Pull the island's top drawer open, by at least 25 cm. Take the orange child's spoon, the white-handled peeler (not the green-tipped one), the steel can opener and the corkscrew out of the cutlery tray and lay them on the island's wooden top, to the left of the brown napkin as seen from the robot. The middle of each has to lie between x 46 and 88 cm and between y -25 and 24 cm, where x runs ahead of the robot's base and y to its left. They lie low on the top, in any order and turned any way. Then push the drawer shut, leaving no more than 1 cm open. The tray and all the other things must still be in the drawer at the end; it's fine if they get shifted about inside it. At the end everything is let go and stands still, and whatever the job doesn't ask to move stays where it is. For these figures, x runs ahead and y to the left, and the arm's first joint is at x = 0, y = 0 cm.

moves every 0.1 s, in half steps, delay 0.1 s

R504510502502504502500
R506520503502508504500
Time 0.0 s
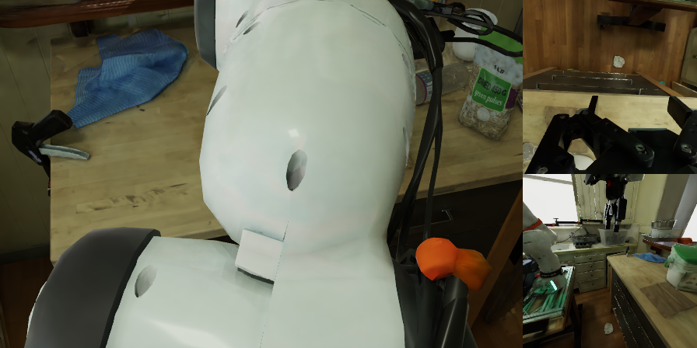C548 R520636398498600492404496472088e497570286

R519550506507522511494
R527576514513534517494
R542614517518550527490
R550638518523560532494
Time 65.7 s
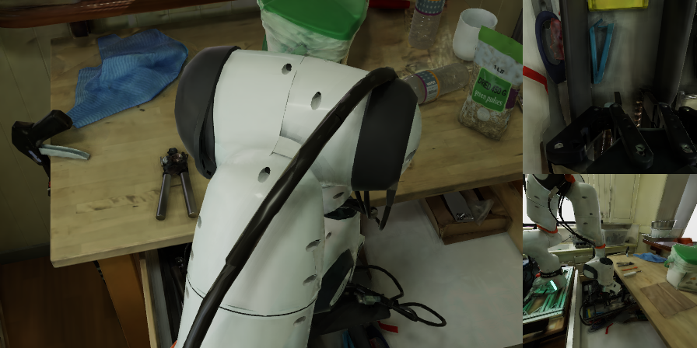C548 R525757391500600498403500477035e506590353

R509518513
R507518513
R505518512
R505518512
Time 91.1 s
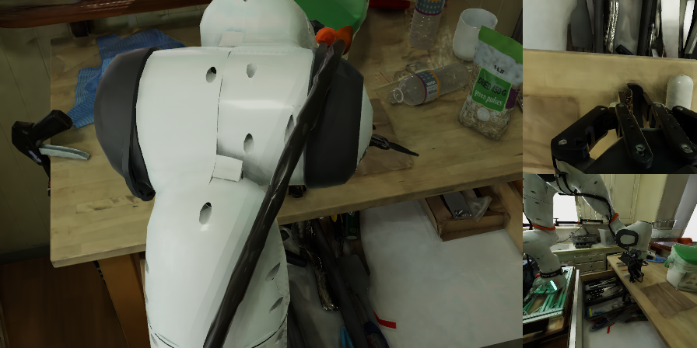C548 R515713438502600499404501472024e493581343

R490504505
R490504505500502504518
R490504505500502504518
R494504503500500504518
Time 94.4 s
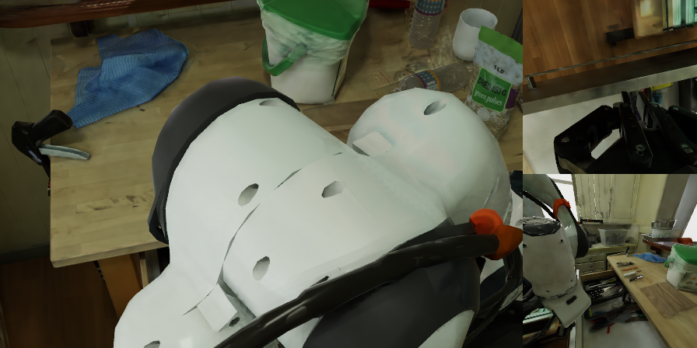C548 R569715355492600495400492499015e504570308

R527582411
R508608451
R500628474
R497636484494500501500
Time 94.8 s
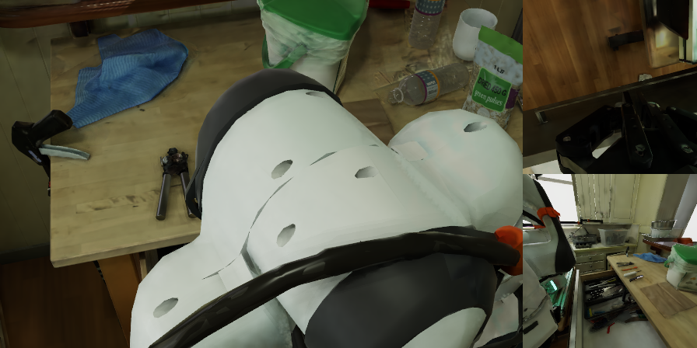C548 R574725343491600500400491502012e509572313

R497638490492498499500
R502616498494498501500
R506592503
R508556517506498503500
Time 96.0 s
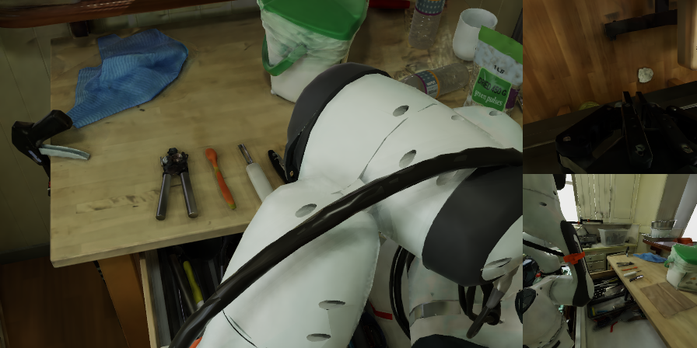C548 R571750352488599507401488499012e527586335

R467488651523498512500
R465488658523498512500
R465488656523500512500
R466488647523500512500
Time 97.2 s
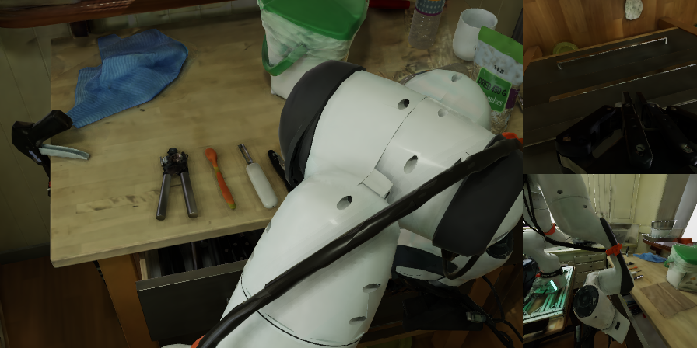C548 R558748409477592533403478493012e528593345

R476500592513498507500
R477500584511498507500
R479500578511498507500
R480500570509498507500
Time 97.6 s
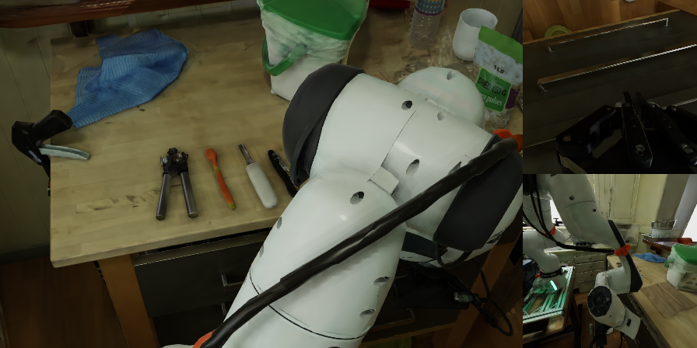C548 R555748421475589538403477491012e529597348

R481500564509498507500
R483500556506498505500
R482500550506498505500
R483500542504498506500
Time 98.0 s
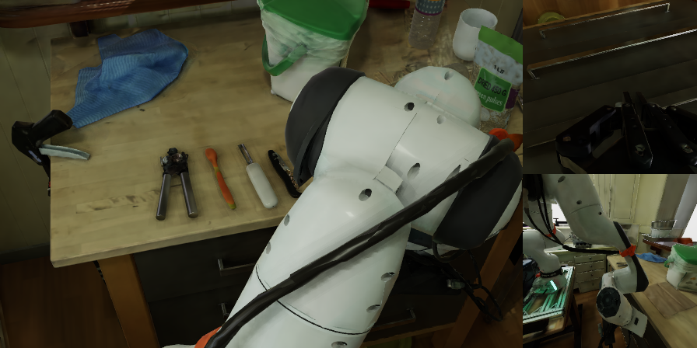C548 R554748428474587541404476490012e530599350

R485500535504498504500
R486500527
R486498521
R486498521
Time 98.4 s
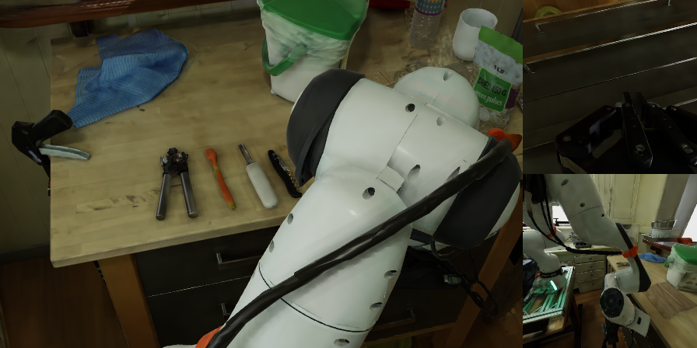C548 R553749431473587542404475489012e530600350

R488498521
R486498521
R486498521
R489492511
R492486499
R498470476
R502454452
R503446442498498502506
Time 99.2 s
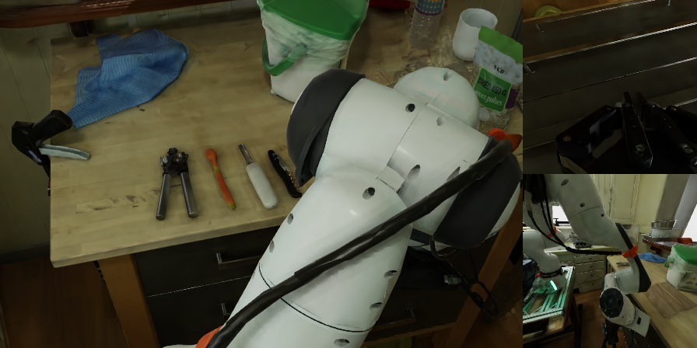C548 R554748431473586543404475489012e530599350

R503442436496498500506
R498430426485496493533
R491420418475494486529
R487406413466494481540
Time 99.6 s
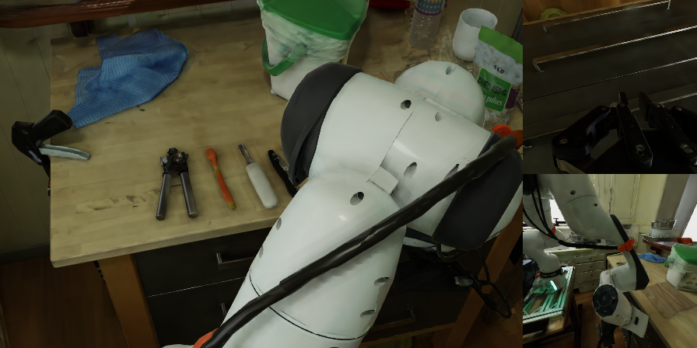C548 R557743425475588541403477489026e527595346

R480394411462496479540
R479406421468498483540
R478424430477500486540
R481452439483502493531
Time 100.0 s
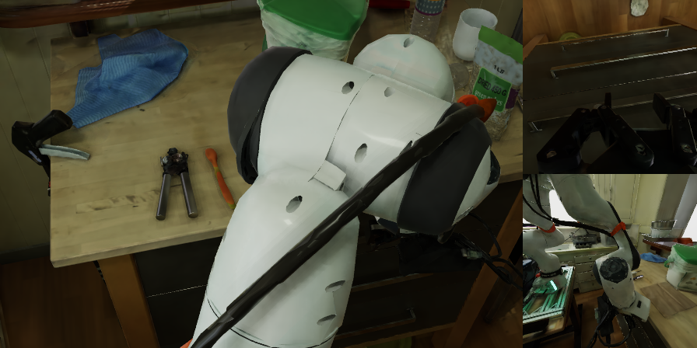C548 R557731419484595527402486488062e517586342

R485474447488504499522
R488486457492504501513
R489490465492502503500
R489490469494502503500
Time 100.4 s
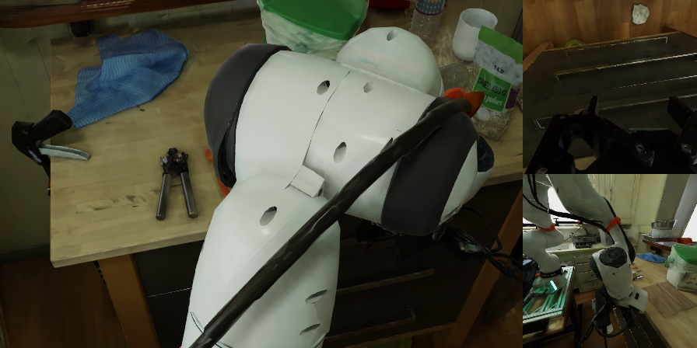C548 R556728415486596524401489489089e513582339

R490488473494502503500
R490486477
R491488485
R493490491
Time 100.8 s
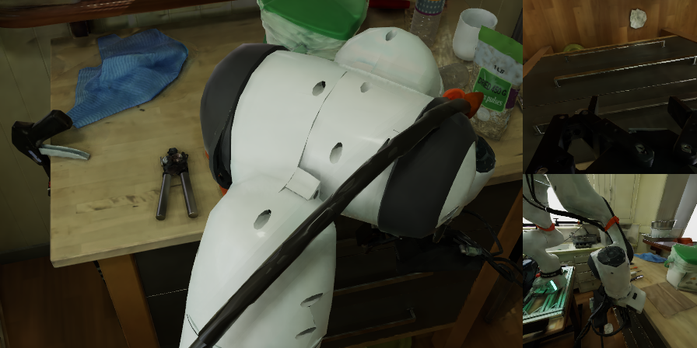C548 R555727412485597522401487490089e512581338

R496496496
hold
R502504502
R504504504
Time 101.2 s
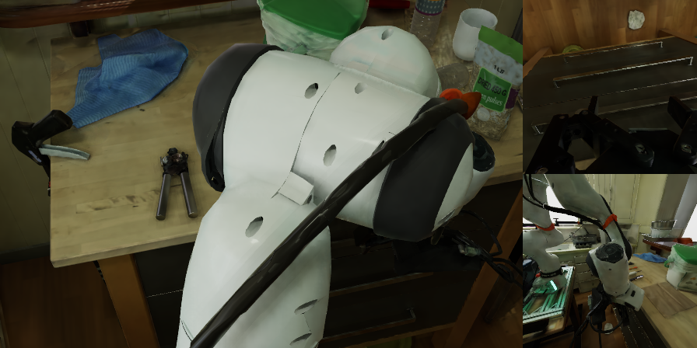C548 R554726411485597521401487490089e511580336

R504504504
R504504504
R502504504
R502504504
R502504504
R502504504
R502504504
R502504504
R502504504
R502504504
R502502504
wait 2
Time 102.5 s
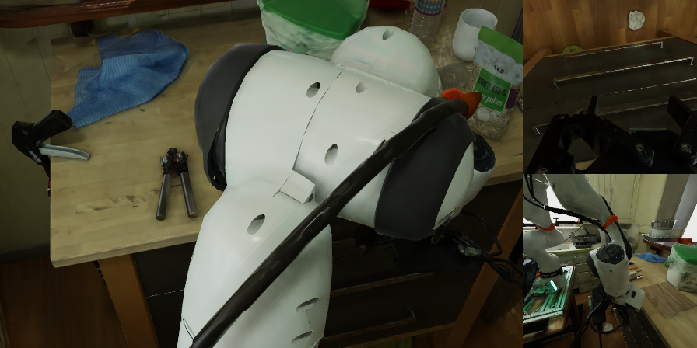C548 R555726412485597521401487490089e511580337

hold
hold
hold
hold
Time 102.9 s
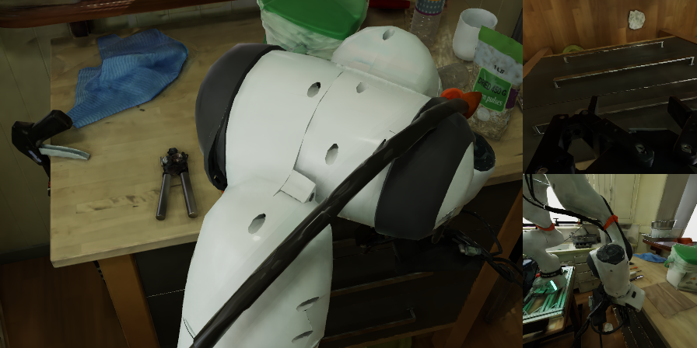C548 R555726412485597521401487490089e511581337

done
